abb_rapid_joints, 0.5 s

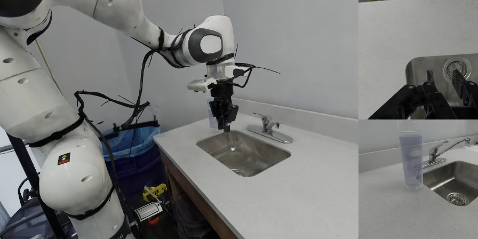R joints -1 -15 4 -136 0 118 10, 441 18 179, -6 -2 -100, 13 99 -3, 32. Camera 69 -427 430, 40 86 -32, 87 -47 -17
MoveAbsJ [-1.5,-15.3,4.1,-135.9,0.0,118.2,10.1], vmax, fine, tool0;
g_MoveTo 31.9;

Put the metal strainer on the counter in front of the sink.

MoveAbsJ [0.9,2.3,7.1,-123.7,0.5,121.1,13.4], vmax, fine, tool0;
